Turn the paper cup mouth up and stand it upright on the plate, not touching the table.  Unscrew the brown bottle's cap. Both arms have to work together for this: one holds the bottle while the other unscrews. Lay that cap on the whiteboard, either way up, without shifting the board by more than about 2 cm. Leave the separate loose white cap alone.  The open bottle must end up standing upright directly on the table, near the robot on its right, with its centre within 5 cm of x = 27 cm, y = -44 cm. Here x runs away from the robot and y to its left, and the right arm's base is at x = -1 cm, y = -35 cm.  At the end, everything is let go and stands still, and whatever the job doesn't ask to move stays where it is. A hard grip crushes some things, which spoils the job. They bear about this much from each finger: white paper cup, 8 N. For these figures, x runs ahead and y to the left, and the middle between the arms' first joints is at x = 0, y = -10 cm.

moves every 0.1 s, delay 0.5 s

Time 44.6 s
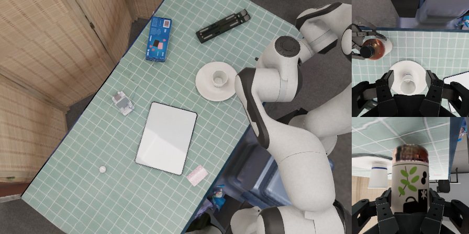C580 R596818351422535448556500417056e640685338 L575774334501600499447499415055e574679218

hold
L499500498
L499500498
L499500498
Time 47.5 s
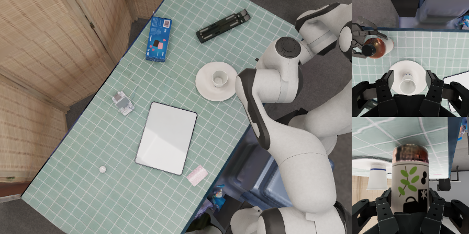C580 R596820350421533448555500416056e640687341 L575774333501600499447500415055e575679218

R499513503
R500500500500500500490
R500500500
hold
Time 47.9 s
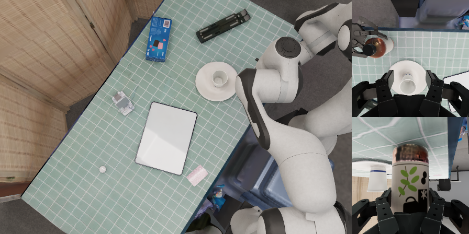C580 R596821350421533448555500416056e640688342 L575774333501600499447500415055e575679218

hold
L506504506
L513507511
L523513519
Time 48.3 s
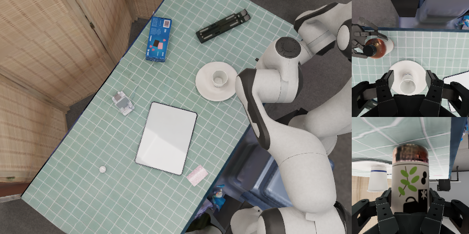C580 R595821351421532448555500417056e639688342 L575774333501600499447500415055e575679218

L530518527
L530519530
L532521535
L532521538
L529519537
L526521534
L522522530
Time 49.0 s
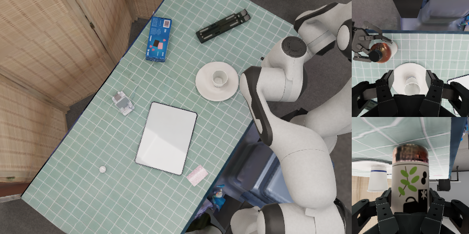C580 R595821351421532448555500417056e639688342 L581776336500600500446500416055e575680221

L517522526
L511521521
L507519516
L503516513
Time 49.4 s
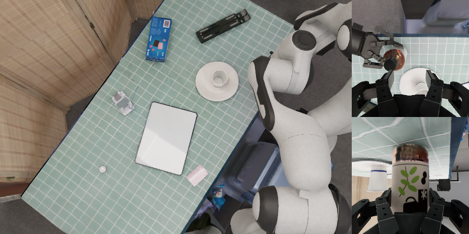C580 R595821351421532448555500417056e639688342 L590782343500600500446500416055e574683229

L502513511
L501511510
L501511509
L501511509
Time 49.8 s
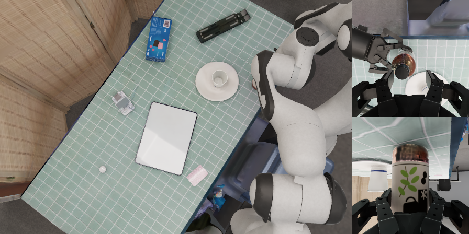C580 R595821351421532448555500417056e639688342 L595788348501600499446500416055e573687236

L501512508
L501510507
L501507507
L501505507
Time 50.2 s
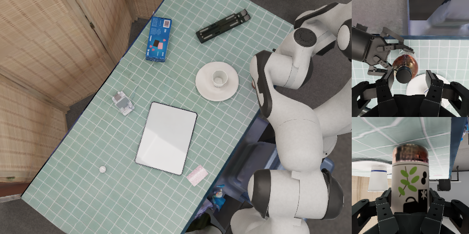C580 R595821351421532448555500416056e640688342 L595791349501600499446500416055e573689238

L500503506
L500503506
L500503506
L501503506
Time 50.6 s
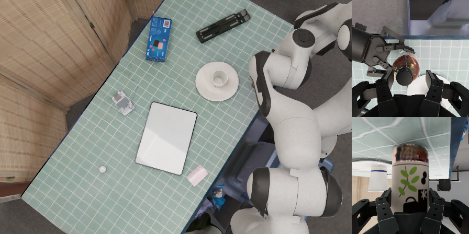C580 R595821351421532448555500416056e640688342 L596794349501600499446500416055e572689239

L501502506
L502501505
L501500503
hold
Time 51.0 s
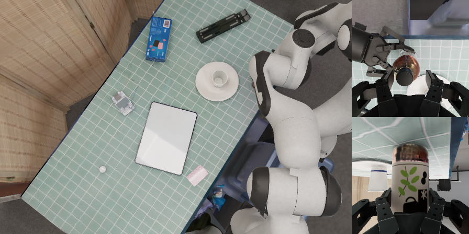C580 R595821351421532448555500416056e640688342 L595794349501600499446500416055e572690240

hold
L500498498
L500499498
L499499497
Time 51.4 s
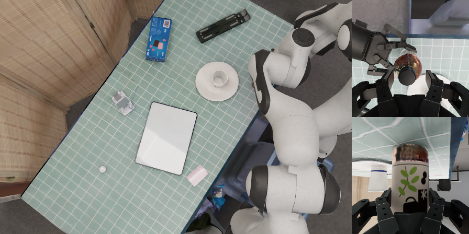C580 R595821351421532448555500416056e640688342 L595795351500600499447500415055e572691241

L499499497
L499499497
L498499497
L498499497
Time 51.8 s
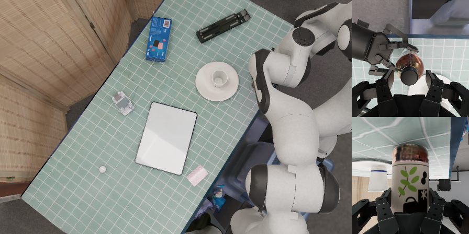C580 R596821351421532448555500416056e640688342 L596795351501600500447500415055e572691241

L499499497
L499499497
L500499497
L500499497
L499499498
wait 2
L499499499501500501460
L500499499501500501460
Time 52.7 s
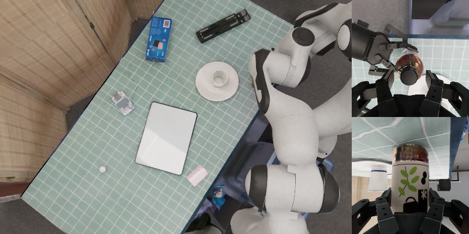C580 R596821351421532448555500416056e640688342 L596795351501600499447500415055e572691241

L500500499500500500460
L500500499500499500460
L500501498500499500467
L500502498500499500472
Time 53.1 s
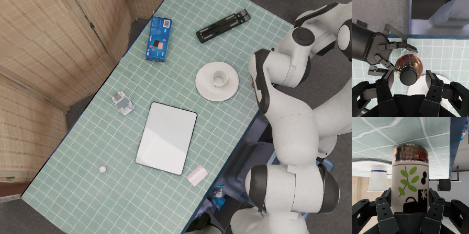C580 R596821351421532448555500416056e640688342 L596795351501600499447500415053e572691241

L500502498500500500472
L500502498500500500472
L500502498
L500502498
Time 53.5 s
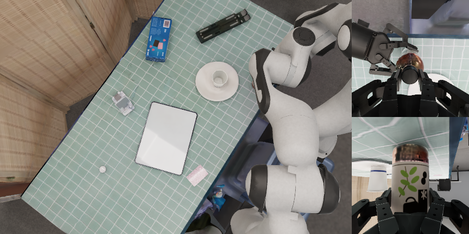C580 R596821350421532448555500416056e640688342 L596794351500600500447500415028e572691241

L500502498
L500502499
L500502499500489500490
L500502499500478500490
L500501499500459500490
L500501499500444500490
L500501499500433500490
L500501499500429499490
L500501499500427499490
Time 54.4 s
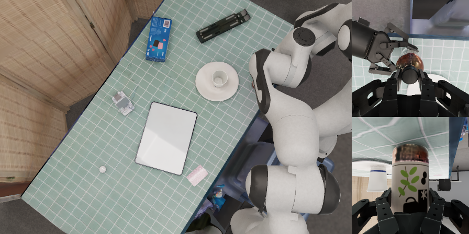C580 R596821350421532448555500416056e640688342 L596794351500600500452500412028e572691241

L500501499500427499490
L500500499500426499490
L500500499500426499490
L500501499500437499490
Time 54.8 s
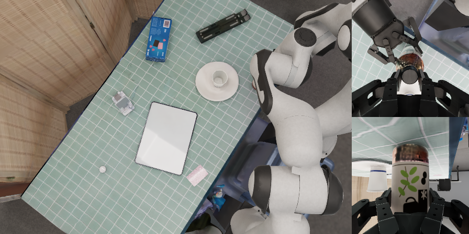C580 R596821350421532448555500416056e640688342 L596794351499600500515500401028e574690240

L500503499499448499490
L500499500499467499490
L500494500499482499490
L500489500499492498490
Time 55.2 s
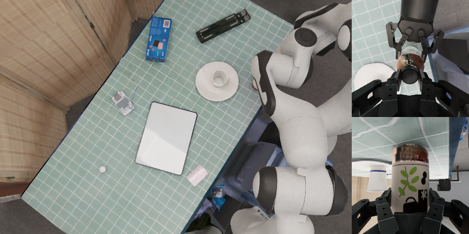C580 R596821350421532448555500416056e640688342 L596793351499600501579501439028e577690240

L500484500499496499490
L500485500
L500488500
L501492500
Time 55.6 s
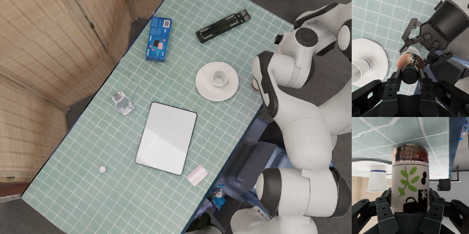C580 R596821350421532448555500416056e640688342 L596793351499600501597501476028e578689239

L502494502
L503496503
L504497504
L503497505
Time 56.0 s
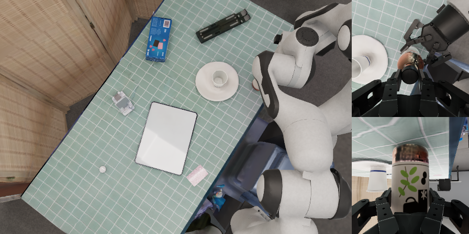C580 R596821350421532448555500416056e640688342 L596790350499600501598501479028e578688238

L502498505
L500499504
L500501503
L500503502
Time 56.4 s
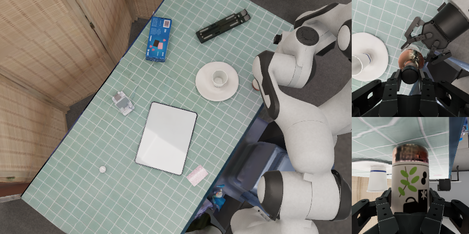C580 R596821350421532448555500416056e640688342 L595789349499600500598501480028e578688237

L500503502
L500503502
L500502502
L500501502
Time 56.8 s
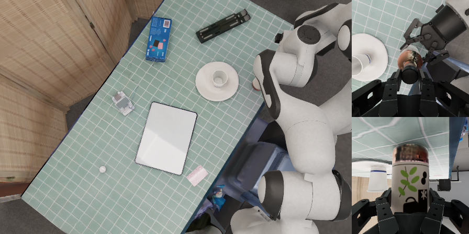C580 R596821351421533448555500416056e640688342 L596788350500600500598500480028e579688237

hold
hold
hold
hold
hold
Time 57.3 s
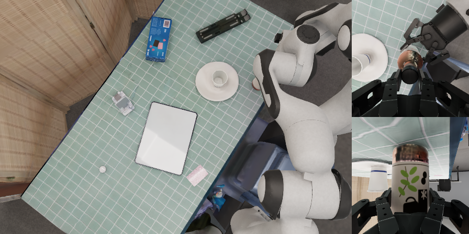C580 R596821351421533448555500416056e640688342 L596789350500600500598500480028e579688238

L498493498
L495486496
L483489489
L470494481
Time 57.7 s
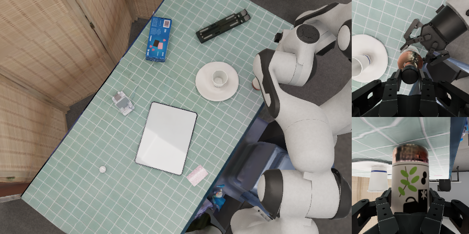C580 R596821351421533448555500416056e640688342 L596789351500600500598500480028e578688238

L462500475
L457505468
L457508465
L458508465
L470506472
L470506472503500500490
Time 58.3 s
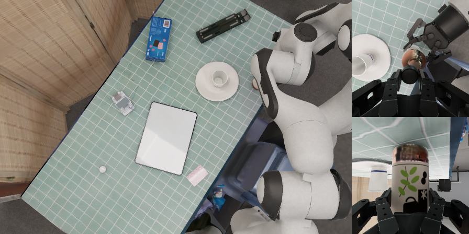C580 R596821351421533448555500416056e640688342 L590787350500600499598500479028e577687236

L469507471504500500490
L464508469504500500490
L470506473504500500490
R500500499500500500529 L468506472504500500490
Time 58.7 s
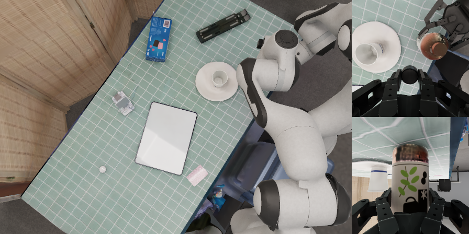C580 R596821351421533448555500416056e640688342 L579789343500600497598499480028e575685233

R500500499500500500529 L467507472504500500490
R500500499500500500529 L464508470504500501490
R500500499500500500522 L471507474504499501490
R499499499500499501513 L470507473504499501490
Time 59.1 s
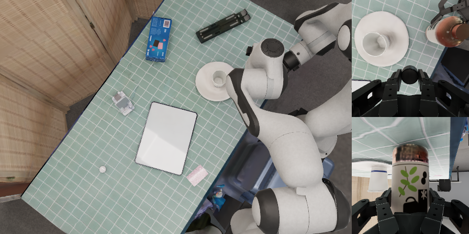C580 R596821351421533448555500416056e640688342 L569792337501600496598499479028e573683229

R499498500500499501505 L469507472504500501490
R499498500 L465509470504500501490
R499498500 L472507474504500500490
R499498499 L470507473503500500490
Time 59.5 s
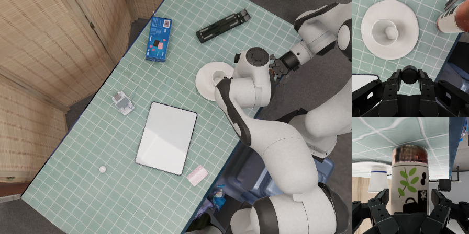C580 R596822351421533448555499416076e640688342 L559794331501600497598498479028e572682225

R499498499 L469507472503500501490
R499498499 L465508471504500501490
R499498499 L472507475504500501490
R503496502 L471508474504500501490
